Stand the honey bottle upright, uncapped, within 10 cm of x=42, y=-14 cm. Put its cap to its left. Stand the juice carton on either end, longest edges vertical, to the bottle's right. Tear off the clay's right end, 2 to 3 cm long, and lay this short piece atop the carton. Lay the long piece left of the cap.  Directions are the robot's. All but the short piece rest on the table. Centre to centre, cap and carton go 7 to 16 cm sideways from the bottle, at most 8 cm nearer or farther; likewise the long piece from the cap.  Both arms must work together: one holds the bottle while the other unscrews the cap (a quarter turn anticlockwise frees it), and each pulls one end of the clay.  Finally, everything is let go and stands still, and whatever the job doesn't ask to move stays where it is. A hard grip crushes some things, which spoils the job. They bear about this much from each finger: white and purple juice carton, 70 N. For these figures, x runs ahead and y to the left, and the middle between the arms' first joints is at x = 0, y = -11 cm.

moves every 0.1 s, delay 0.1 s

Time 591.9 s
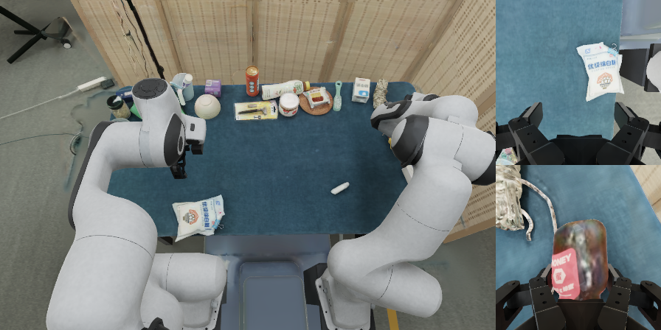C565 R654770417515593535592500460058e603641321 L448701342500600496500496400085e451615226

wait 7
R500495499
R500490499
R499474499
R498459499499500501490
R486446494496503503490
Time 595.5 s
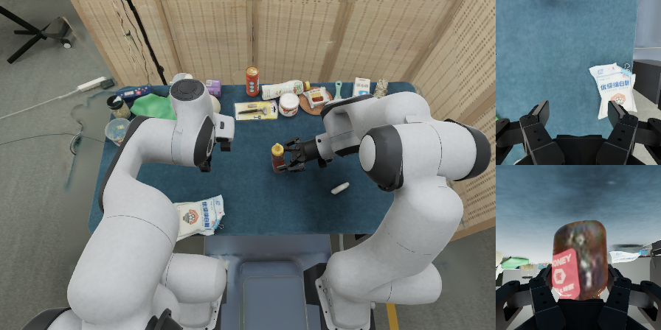C565 R520753368410544492507496400057e577624310 L467706349499600502499502400070e451612233

R491511500505505507490 L568522532497497498500
R496508504505503505490 L569522533497497498500
R497504506505502504490 L570522533498497498500
R496499508505502503490 L565521530498497498500
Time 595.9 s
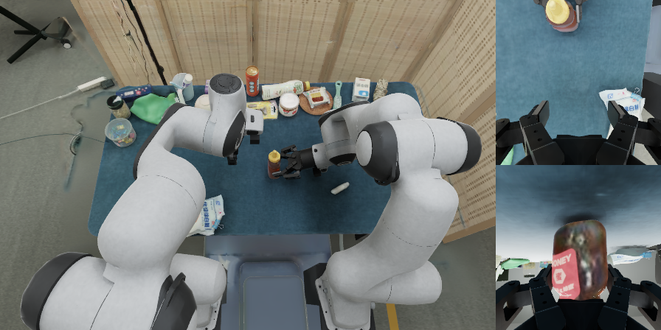C565 R518759365408540495504495400057e578627314 L486711357499600502500502400070e454608248

R496496508505502503490 L561520528498497499500
R495495507505502503490 L546517522498497499500
R495496507505502503490 L534513518
R495496507505502503490 L519509513
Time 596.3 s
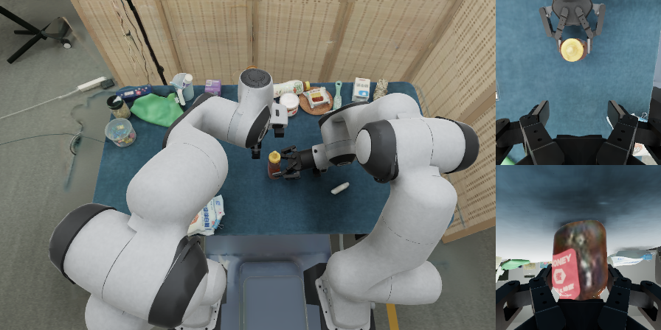C565 R518760365408540495504496400057e578628316 L503715364501600500501500400070e457607262

R496496506504502503490 L509505510
R496496506504502503490 L504503507
R496496506504502503490 L502502505
R496496506504502503490 L501503503
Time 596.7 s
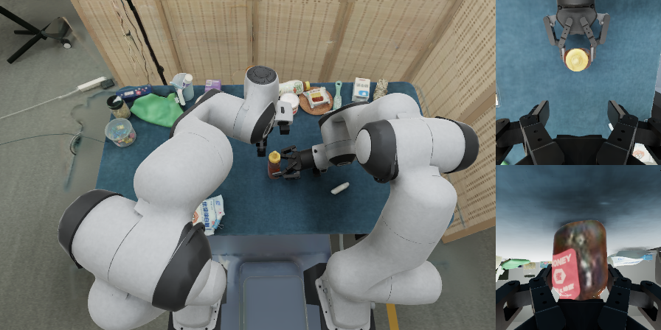C565 R518760365408539495504496400057e578629316 L506717366501600499501499400070e458607266

R496496505504502502490 L501503503
R497495503502501501490 L501503502
R498495501 L502503502
R499495500 L502502501
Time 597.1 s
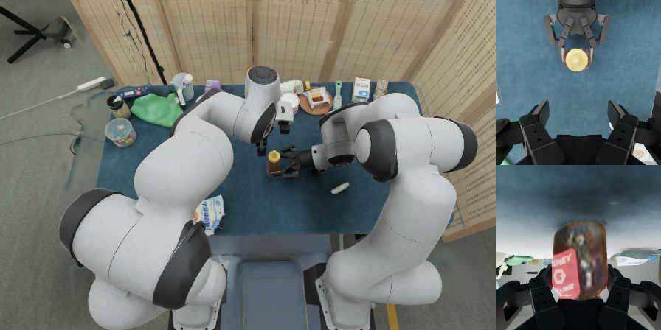C565 R517761367407538498502499400057e578629317 L505717366500600500502500400070e458607267

R500495500
R501496500
R501496499
R501496499
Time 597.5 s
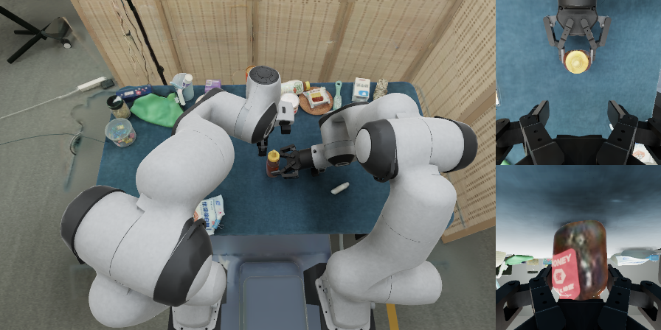C565 R517760367407538498502499400057e578629317 L506717367500600500503500400070e458607268

R500496499
R500496498
R500497498
R500498498
R500499497
R500500497
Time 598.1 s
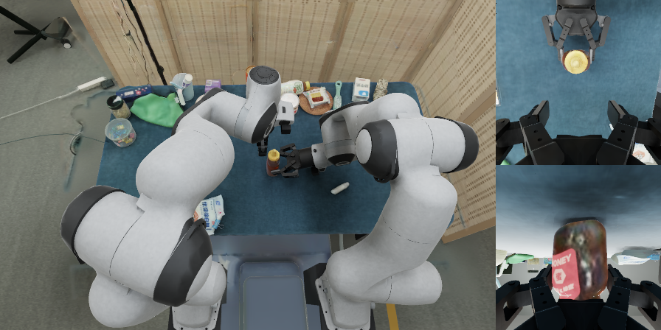C565 R517759368407538498502500400057e578629316 L506717367500600500503500400070e458607268

R500500497
hold
hold
hold
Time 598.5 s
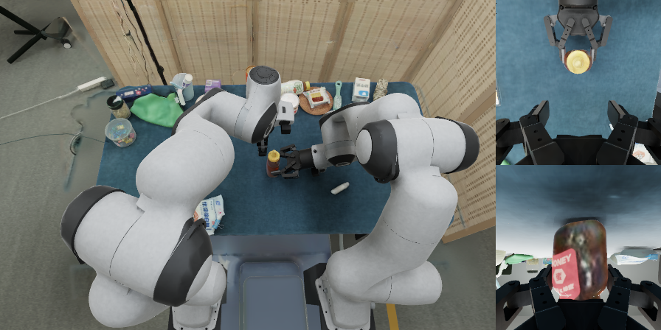C565 R517759367407538498502500400057e578628316 L506717367500600500503500400070e458607268

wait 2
L502503500
L505506500
L514517500
L522527500
L528539500
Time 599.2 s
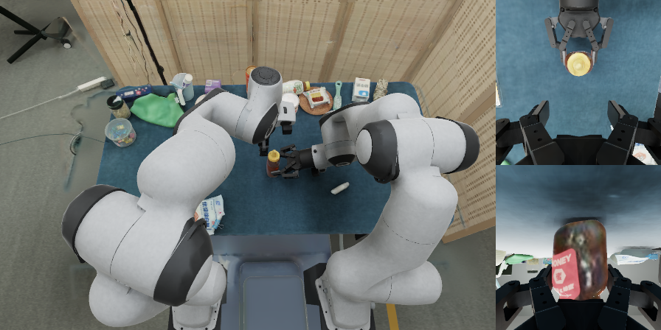C565 R517759367407538498502499400057e578628316 L508718367500600501502501400070e459607269

L531546500
L525546501
L519543501
L512536503
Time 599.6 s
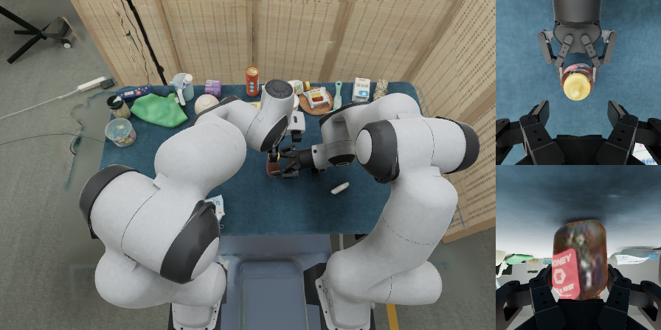C565 R517759367407538498502499400057e578628316 L516729366500600501502501400070e461609277

L507530503
L505522503
L504516503
L503510502
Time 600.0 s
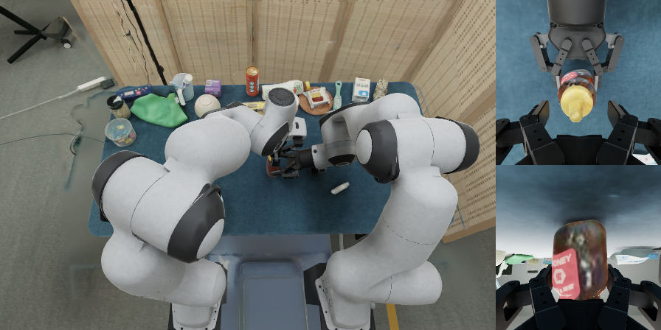C565 R517759367407538498502499400057e578628316 L518737367500600500502500400070e462611283

L502506502
L502504502
L502504502
L502504502499500500460
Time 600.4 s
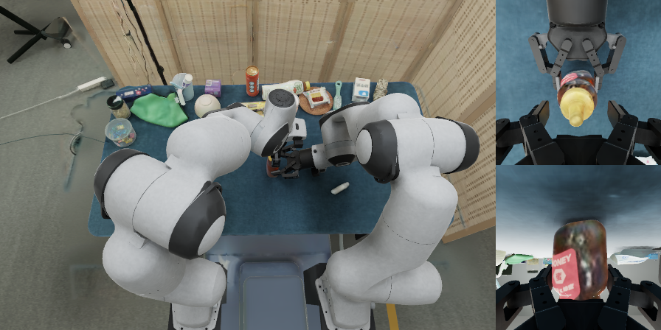C565 R517759367407538498502499400057e578628316 L518738367500600500502500400070e463611284

L502504502499500500460
L502504502499500500460
L501503502499500500460
L501502501500500500460
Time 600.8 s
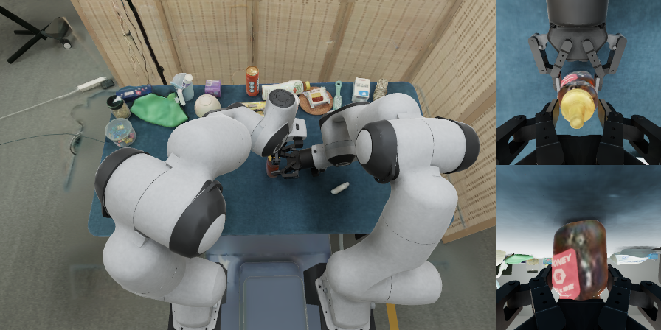C565 R517759367407538498502499400057e578628316 L518739367500600500502500400043e463611285

L500501500500500500461
L500501500500500500461
L500501500500500500462
hold
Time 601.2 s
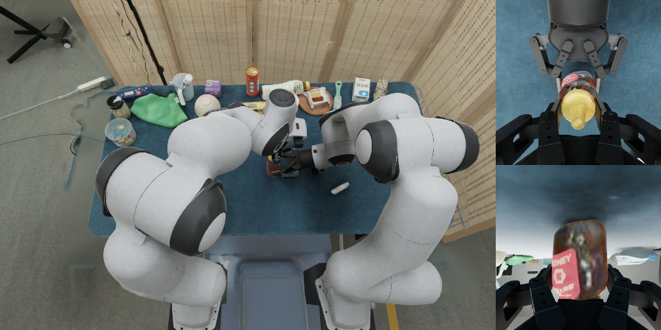C565 R517759367408538498502499400057e578628316 L518739367500600500502500400039e463611285

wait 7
L500501500500493500490
L500500500500486500490
R500500500 L500500500500470500490
L500500499500456500490
R500501500 L500500499500445500490
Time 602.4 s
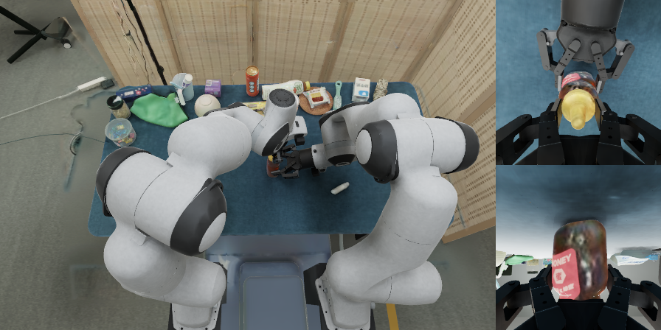C565 R517759367408538498502499400057e578628316 L518739367500600500521500402039e463611285

L500500499500439500490
R500501500 L500500499500435500490
L500500499500434499490
L500499499500434499490
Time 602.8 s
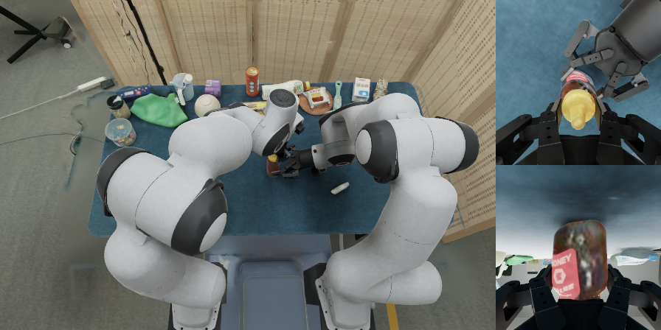C565 R517760367408538498502499400057e578628316 L518739367500600500575500433039e463611285

L500499499500434499490
L500499499500435499490
L500499499500436499490
L500499499499449499490
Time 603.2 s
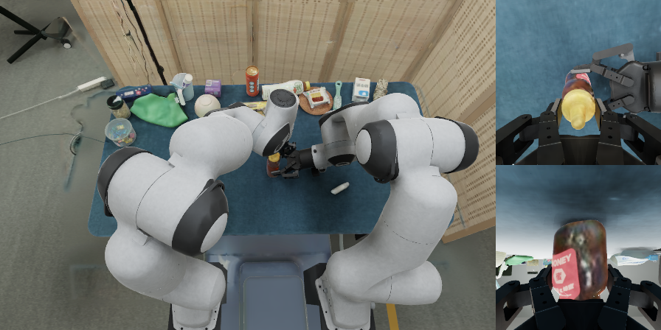C565 R517760367408538498502499400057e578628316 L518739367499600501600501495039e464611285

L499499498499461499490
R498498499 L499495498499477499490
R498497499 L499491497499487499490
R498497498 L498479497499493499490
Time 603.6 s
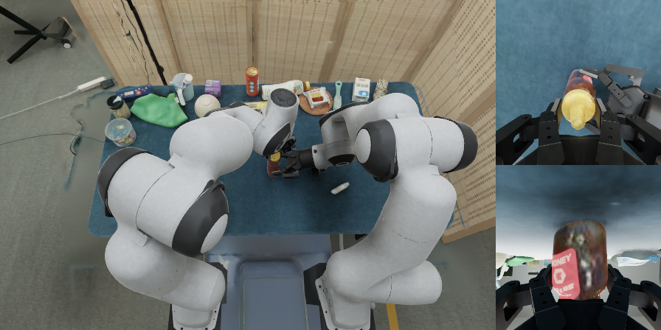C565 R517761367408538498502499400057e578629316 L519739368500600501595500532039e464611285

R498498498 L498467497498496499490
R499499498 L499464497
R501502498 L500463497
R503504498 L501469497
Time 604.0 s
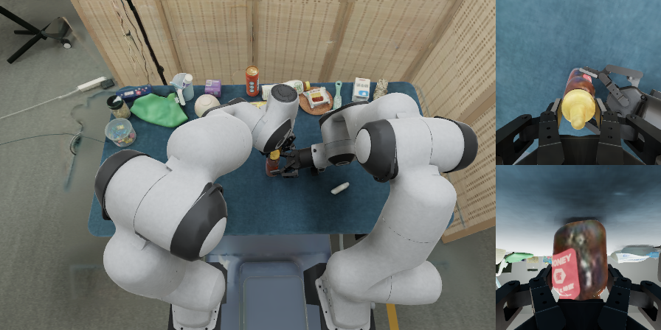C565 R516759367407536497502499400057e578629316 L518735368499600500593501536039e463611283

R504504498 L499478493
R505504499 L498484491
R505504500 L498488490
R505503501 L498488490
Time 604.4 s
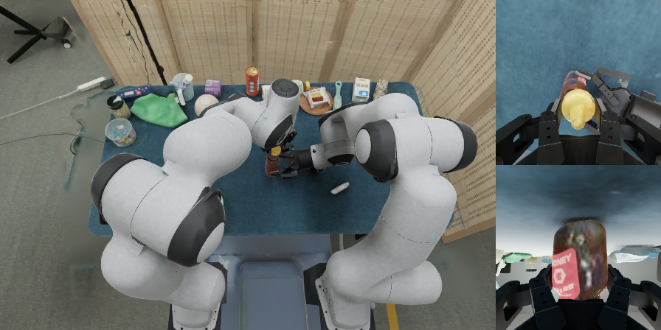C565 R516759366407536497503499400057e578629316 L519731369499600502593500536039e463610281

R504502501 L498488491
R503501501 L498489492
L498491495
L498495496
